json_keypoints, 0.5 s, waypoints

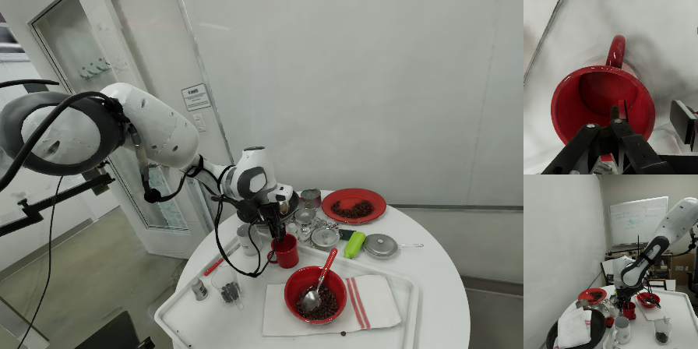R 667 52 80, -3 -3 -100, 30 95 -4, 42. Camera 295 -426 597, 57 72 -39, 69 -68 -24
{"arm": {"points": [671.4, 56.5, 199.6, 658.2, 23.1, 81.0, 676.5, 81.9, 78.4]}}

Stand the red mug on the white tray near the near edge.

{"arm": {"points": [669.8, 56.3, 190.9, 659.5, 22.5, 72.2, 678.0, 81.4, 69.9]}}
